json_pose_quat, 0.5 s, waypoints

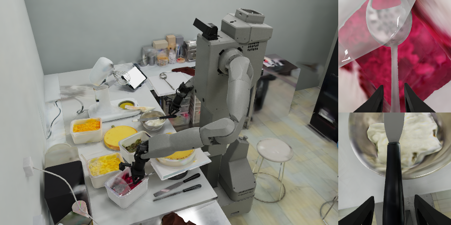R 275 -165 99, 54 11 -83, -22 -94 -26, 48. L 681 357 85, 31 4 -95, -19 -98 -10, 26. Camera 900 1491 1321, -29 -77 -56, -94 35 0
{"right": {"position": [0.275, -0.165, 0.099], "rotation": [0.097, -0.947, 0.142, -0.270], "gripper": 0.048}, "left": {"position": [0.681, 0.357, 0.085], "rotation": [0.036, -0.983, 0.102, -0.152], "gripper": 0.026}}

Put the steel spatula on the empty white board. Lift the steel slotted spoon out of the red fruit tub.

{"right": {"position": [0.288, -0.162, 0.081], "rotation": [0.099, -0.947, 0.145, -0.270], "gripper": 0.005}, "left": {"position": [0.696, 0.354, 0.072], "rotation": [0.033, -0.982, 0.098, -0.161], "gripper": 0.000}}
